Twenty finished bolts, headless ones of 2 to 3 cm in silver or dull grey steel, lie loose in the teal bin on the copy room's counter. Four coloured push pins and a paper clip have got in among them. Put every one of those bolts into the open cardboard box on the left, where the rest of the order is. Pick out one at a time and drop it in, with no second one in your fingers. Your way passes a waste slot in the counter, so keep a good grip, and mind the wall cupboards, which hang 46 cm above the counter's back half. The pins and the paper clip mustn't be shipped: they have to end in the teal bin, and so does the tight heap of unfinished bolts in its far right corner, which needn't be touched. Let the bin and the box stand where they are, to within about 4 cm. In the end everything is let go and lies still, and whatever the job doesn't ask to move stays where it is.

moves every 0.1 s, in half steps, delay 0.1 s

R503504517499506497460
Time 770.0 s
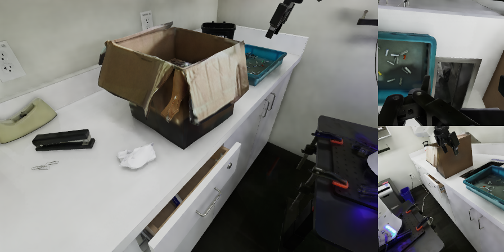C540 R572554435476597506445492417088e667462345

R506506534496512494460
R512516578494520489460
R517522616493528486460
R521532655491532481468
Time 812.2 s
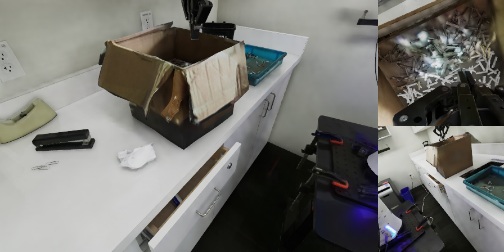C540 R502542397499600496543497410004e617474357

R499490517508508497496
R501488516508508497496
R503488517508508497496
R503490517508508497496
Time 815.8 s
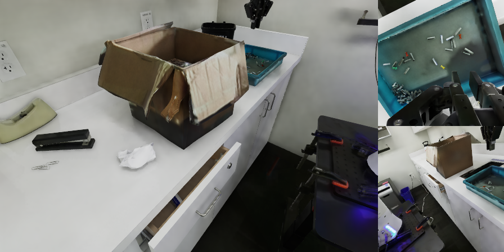C540 R573558483503600500409503459020e627476377

R569614622501566507500
R561624621501560507500
R559632620501558507500
R548638606502552505500
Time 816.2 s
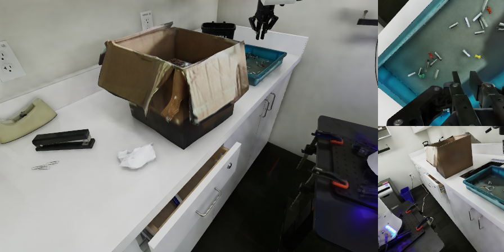C540 R586574499503600499401503490020e624484388

R540638595502546505500
R524624573502532505500
R512610556502520505500
R502582538504510506500
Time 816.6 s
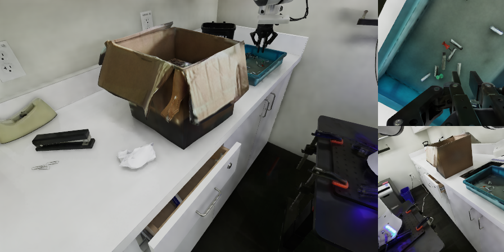C540 R594594511503600499401503510020e621496398

R495560526503506508500
R492532518503506508500
R491514514502504510500
R493504510502504510500
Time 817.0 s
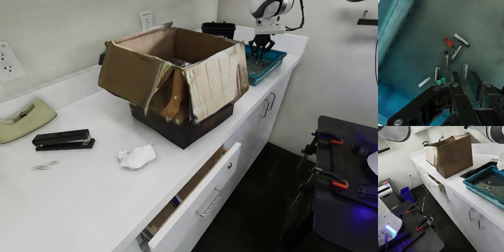C540 R594604514505600499401505512020e619502402

R494502508500504509500
R495504506500504509500
R497504507500504509500
R497504505500504509500
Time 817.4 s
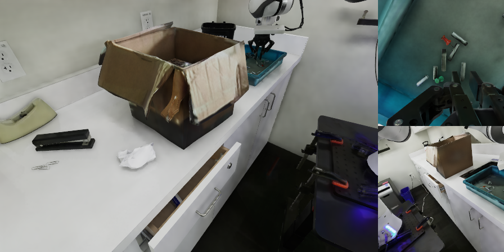C540 R594603514503600500401503512020e619502402

R498504504499502506500
hold
hold
hold
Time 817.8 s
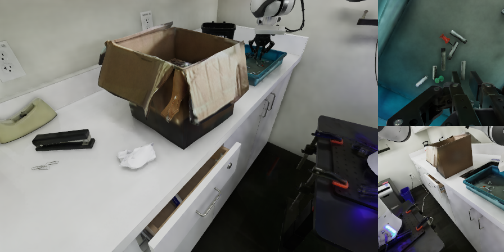C540 R594604515500600499401500515020e620502403

hold
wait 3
R502510501
R501520503
R500524504
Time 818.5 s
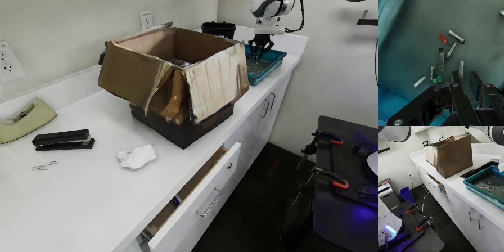C540 R593604515500600499401500514020e620503403

R500526504
R499522506
R497516505
R497514505
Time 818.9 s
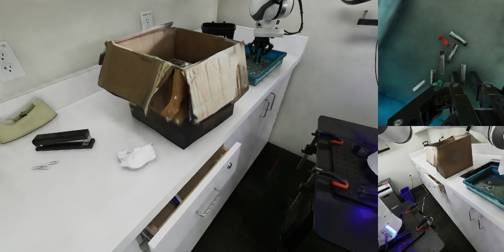C540 R593607515500600499401500514020e620504404

R498512504
R500512504502500501480
R500512504500500500480
R501512503500500500483
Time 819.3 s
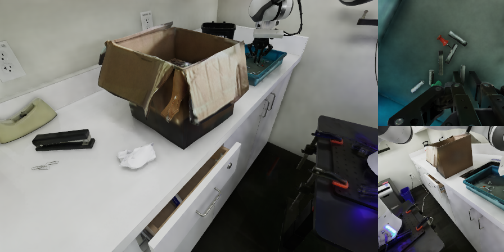C540 R593608515500600500401500514012e620504404

R504512502500500500493
R503494499500500500495
R503478499500500500495
R495436487500500500495
R488396473
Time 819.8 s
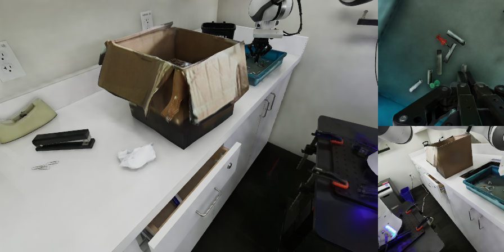C540 R592608516500600500401500514005e620504403

R473358444
R464336415
R454336389496502494495
R450346369494504493495
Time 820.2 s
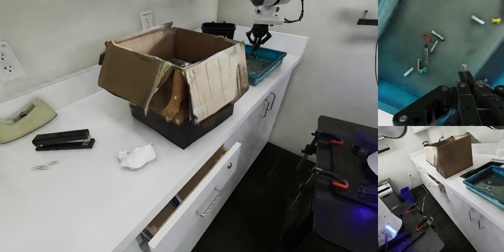C540 R586589513497600502401497512005e620496398

R448364355494506493495
R448378350494506493495
R448390346496506494495
R446398345496506494495
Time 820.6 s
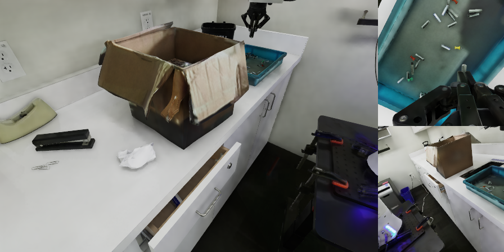C540 R572568496498600501401498511005e621484385

R445406342496506494495
R442412343496506494495
R439420342496508494495
R436426343498508495495
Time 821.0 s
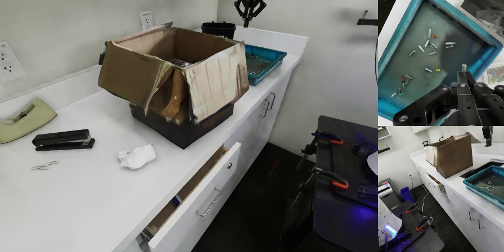C540 R558553476498600501401498511005e624476374

R433436344498506495495
R431440345498506495495
R430450346499506493495
R426454349501508494495
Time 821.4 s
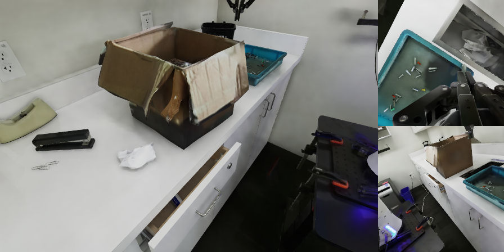C540 R543542454497600500401497511005e626471365

R425464353501508494495
R421468356502508492495
R419478361502506492495
R414484366503506493495
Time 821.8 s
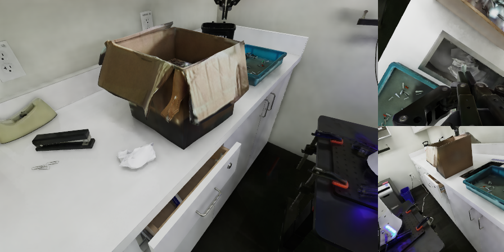C540 R527537431497600498401497511005e625470360

R411498373503508493495
R408512380504508491495
R416528400504508491495
R425538419505508489495
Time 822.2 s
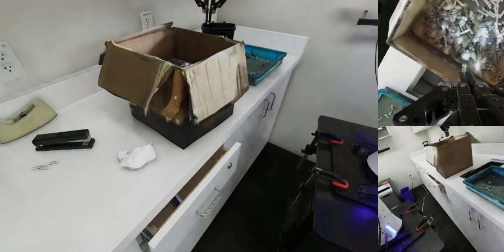C540 R511536408496600498401496510005e621471356

R447538447504508491495
R463532470506508492495
R483518490505508494495
R495506502504508495495
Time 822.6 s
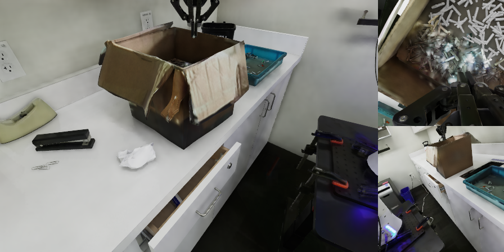C540 R502541398499600498401499510005e615474354

R501498507504508495495
R506496507503508497495
R506498507504508495495
R507500508504508495495
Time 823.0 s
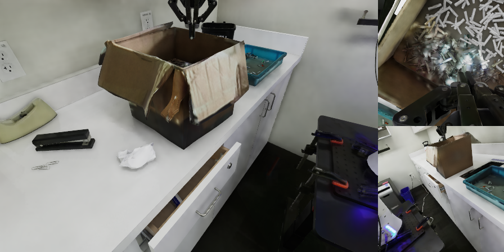C540 R501541397498600498401499511005e614475354

R507502508504506495495
R506502505503504497495
R505502503
hold
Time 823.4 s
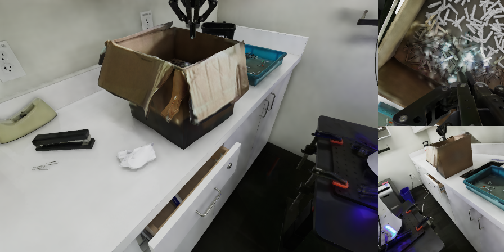C540 R501541398499600500401500514005e613475354

hold
hold
hold
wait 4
R502500501498500499519
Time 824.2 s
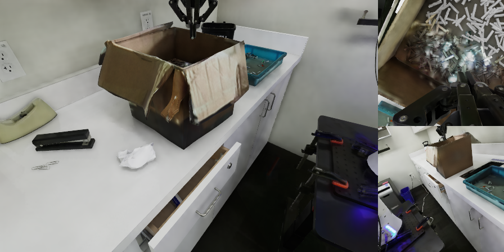C540 R502542398500600500401500514005e613475353

R502500501498500499519
R511492509498488499519
R519484520500476500509
R545472550500462500500
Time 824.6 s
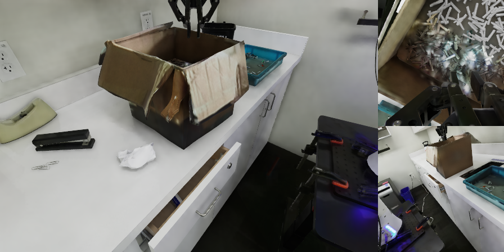C540 R502542399501600500401500513024e614475354

R569460574499452502500
R600458603497444501500
R622462618497438501500
R635478622496434500500
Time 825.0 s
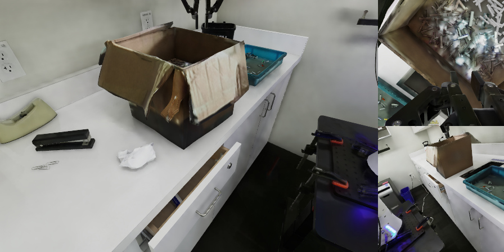C540 R510537411501600502400501491024e617473356

R639490619496430500500
R636506616497424501500
R632516614497422503500
R626526613498418504500
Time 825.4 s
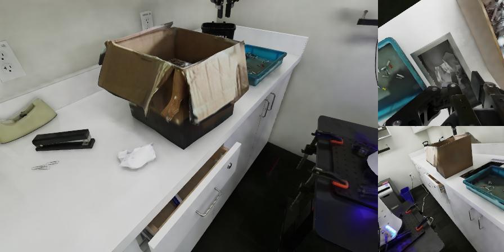C540 R530535432502600500408502460024e625470360

R623532616500416504500
R618538616499414506500
R616542615499414506500
R612548616499414506500
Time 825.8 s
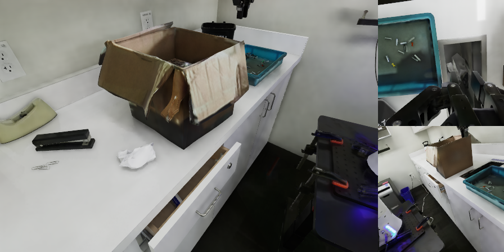C540 R550540452503600500431502427024e631469364

R607552616498414508500
R600562617498414508500
R594570621498414508500
R591580623498416508500
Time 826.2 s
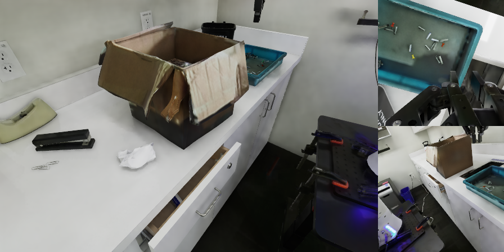C540 R570547469504600500467501406024e633470369

R588584624498418508500
R585590625500422509500
R582592628500424509500
R577598628501428507500
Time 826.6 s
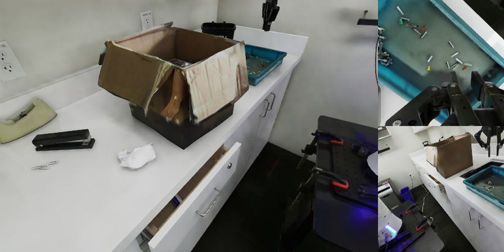C540 R587560486504600499506498400024e632474378

R573602628503430508500
R566614625503434508500
R561622621502438510500
R549626609502446510500
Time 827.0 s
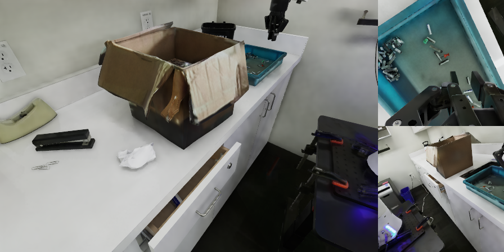C540 R602576501504600499538497407024e631482389

R539628597502450510500
R521616578503466508500
R506602562503478508500
R492576545505488509500
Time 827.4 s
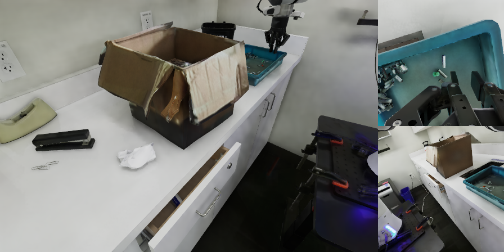C540 R611595512504600498556496417024e631492401

R486554535504492511500
R483528527504494511500
R485510524504496511500
R485500522504496511500
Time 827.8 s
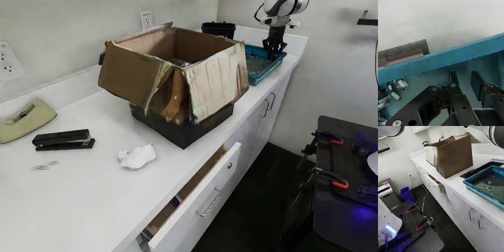C540 R612604514505600498558495419024e630497404

R486498520504496511500
R487498518504496511500
R487500518504496511500
R492502516502498510500
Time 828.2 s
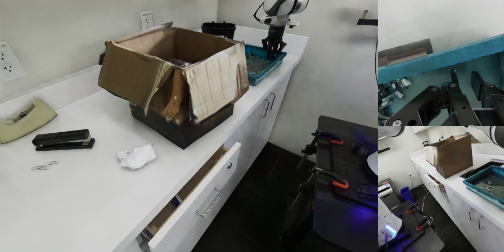C540 R611604515503600499559497419024e630498405

R495502511502498505500
R497504507
R497502503
R496502500
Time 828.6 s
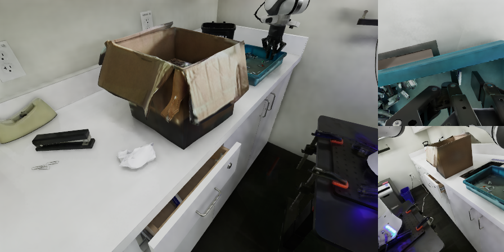C540 R610604517500600500560500420024e631498406

hold
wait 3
R501510498
R500520500
R500524500
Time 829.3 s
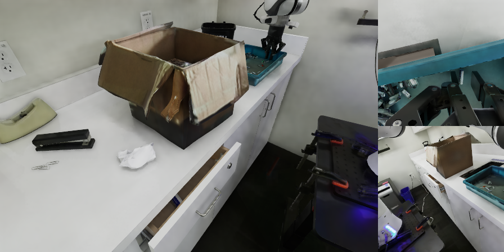C540 R610605517500600500560500420024e631499406

R498524499
R498518499
R498512499
R498510499
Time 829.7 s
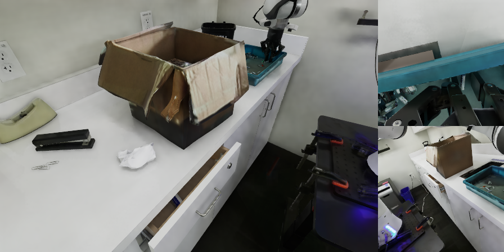C540 R610608517501600500560500420024e630500407

R498508499
R498510499500500500476
R498512499500500500476
R498512499500500500479
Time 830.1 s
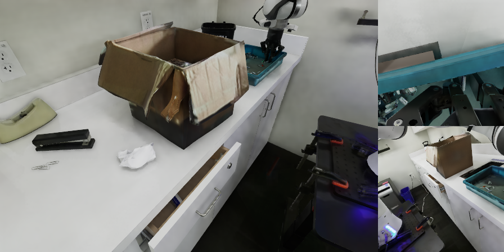C540 R610608517500600500560500420016e630500407

R499506497500500500489
R499506497500500500495
R499508497499500502495
R498490495499500502495
R496474494
R488434483
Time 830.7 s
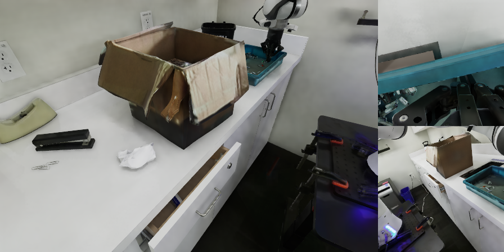C540 R610608518500600500560500420005e630500407

R478396470
R461360442
R449338419
R439338395495504496495
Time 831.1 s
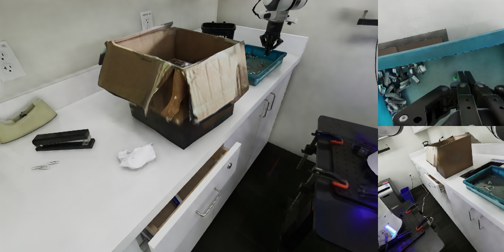C540 R604596517498600501561503421005e630496403

R438348377496506494495
R436366362495506491495
R436380356495506491495
R435392353497506492495
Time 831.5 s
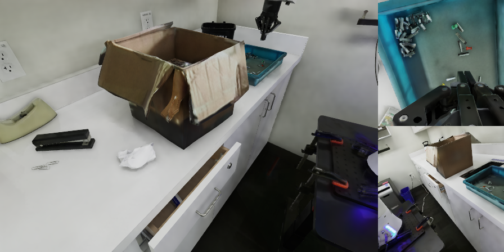C540 R590573505497600501562503421005e630484392

R435398351496506494495
R431406349496506494495
R429412348496506494495
R426420349499506493495
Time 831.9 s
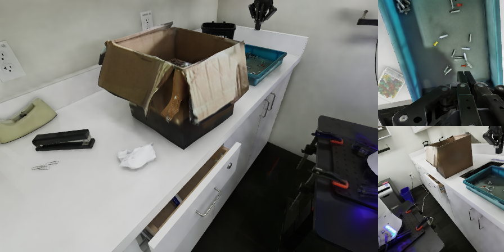C540 R574558487497600500562502421005e631476380

R426426349499506493495
R426432351499506493495
R425438353499506493495
R426444356502506492495
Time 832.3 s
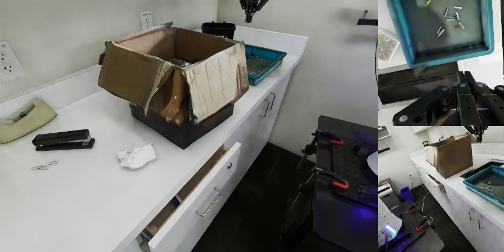C540 R557546467497600499562502422005e632471371

R425450357502508492495
R422456358502508492495
R421462362502508492495
R419468366502506490495
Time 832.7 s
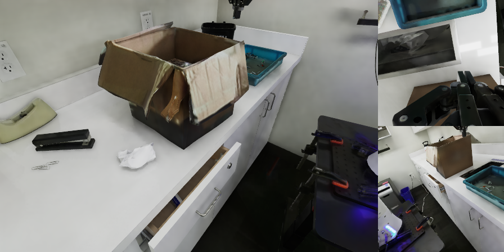C540 R540539445496600498562501421005e631469365

R415472370504506491495
R411480373504508491495
R407488378504508491495
R405504386504508491495
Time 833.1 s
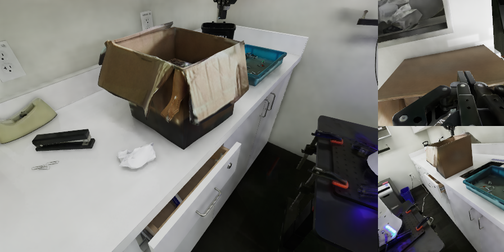C540 R523535423496600498562500422005e628469361

R403516391506508492495
R414528410506508492495
R426534426506508492495
R448532454506508492495
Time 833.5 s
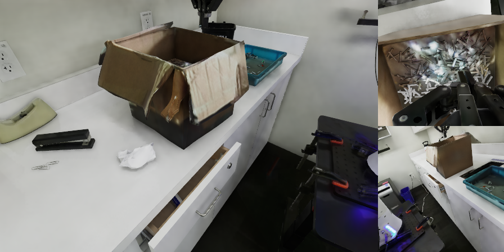C540 R508537403497600497562499422005e621472358

R463526476508508493495
R482514496507508494495
R494504508509508495495
R503498512508506497495
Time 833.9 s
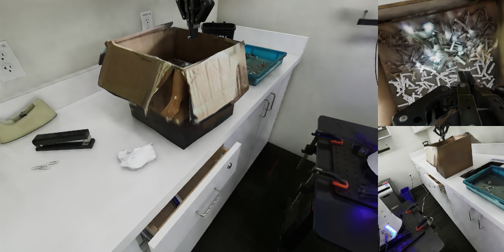C540 R501541397499600496562498422005e616474358

R505496513508506497495
R506496511508506497495
R508498512506506496495
R507498508506506496495
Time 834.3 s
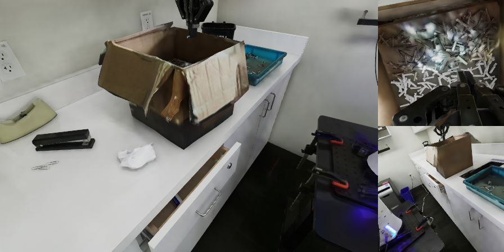C540 R501541397499600498561499421005e615475358

R505500504503504497495
hold
hold
hold
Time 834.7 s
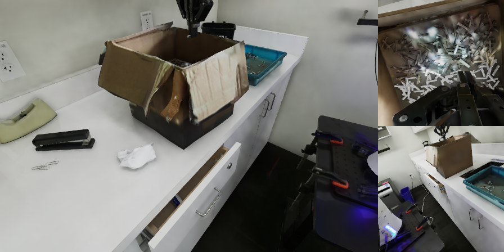C540 R502541399499600500559500420005e615475358

hold
hold
hold
hold
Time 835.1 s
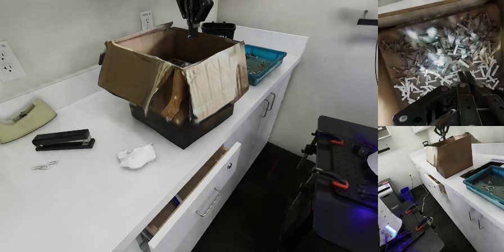C540 R502541398500600500559500420005e615475358

hold
hold
R500500500500500500521
R500498500500500500521
